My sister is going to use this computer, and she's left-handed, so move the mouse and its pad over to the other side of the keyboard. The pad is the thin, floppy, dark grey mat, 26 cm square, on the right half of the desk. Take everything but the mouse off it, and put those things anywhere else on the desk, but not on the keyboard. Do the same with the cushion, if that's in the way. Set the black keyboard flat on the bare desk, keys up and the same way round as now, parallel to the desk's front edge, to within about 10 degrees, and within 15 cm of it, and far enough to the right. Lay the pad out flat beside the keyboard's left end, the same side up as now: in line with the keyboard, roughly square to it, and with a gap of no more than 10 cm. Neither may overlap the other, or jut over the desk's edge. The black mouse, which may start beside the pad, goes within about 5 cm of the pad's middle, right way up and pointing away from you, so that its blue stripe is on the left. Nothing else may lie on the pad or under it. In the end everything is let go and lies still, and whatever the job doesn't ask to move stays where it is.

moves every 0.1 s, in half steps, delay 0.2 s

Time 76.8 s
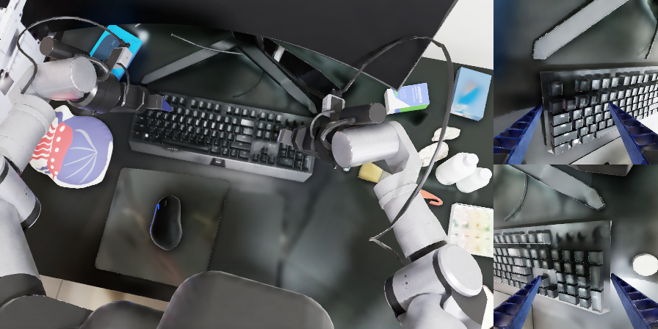C575 R525773332465588532589542482104e567690253 L441772354544588518590459484101e401682286

R488494503 L512500497
R488494503 L512500497
R490494503 L512500497
R490496503 L512500497
R490496503 L512500497
R490496503 L512500497
R490496503 L512500497
R490496503 L512500497
R490496503 L512500497
R483494505 L517500495
R475492507 L523498494
R477482506 L523488494
R476472504 L521480494
R479462507 L522470496
R482458511 L525464500
R482462511 L525468500
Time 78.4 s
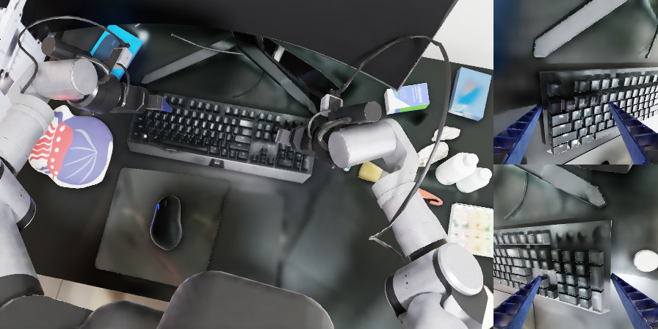C575 R524771331467589531590540482104e567689253 L441770354542589518590460485103e400681285

R480466511505500505500 L525474500
R480474511503500505500 L525480500
R482482511 L525484502
R482484509 L525488502
R480486509 L523488502
